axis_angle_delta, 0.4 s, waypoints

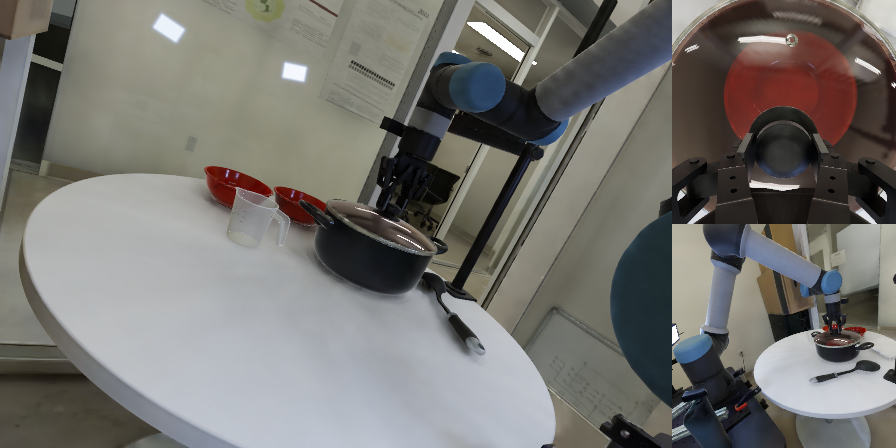R 627 -165 161, 0 0 -100, 0 -100 0, 41. Camera 61 456 280, 73 -65 -24, -54 -75 39

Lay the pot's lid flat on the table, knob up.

position: -0.1 0.1 3.0; rotation: 0.03 0.17 0.99 0.1; gripper: 0.1
